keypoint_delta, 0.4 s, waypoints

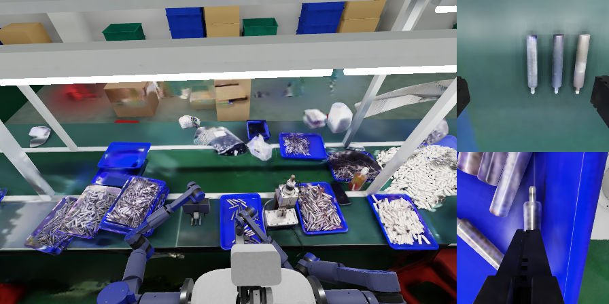R 19 1277 459, 0 100 0, 3 0 -100, 0. L -219 1226 605, 0 100 -7, -100 0 1, 69. Camera 1310, -2 74 67, 100 3 0

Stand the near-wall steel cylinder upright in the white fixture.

R500509497501499500501499500 L500500500495500500504500500
